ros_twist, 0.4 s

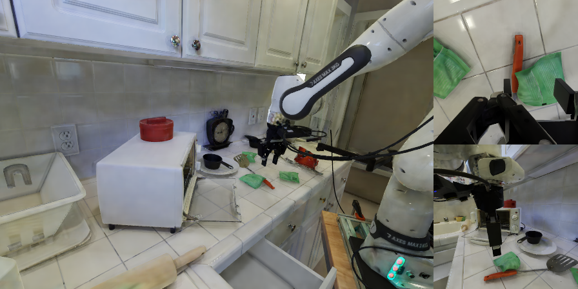R 387 -183 106, 5 -5 -100, 70 72 0, 53. Camera 348 647 435, 29 -90 -31, -94 -33 6

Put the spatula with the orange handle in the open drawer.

twist: {linear: {x: 0.007, y: -0.028, z: -0.002}, angular: {x: 0.00, y: 0.01, z: -0.02}}
gripper: {position: 0.053}
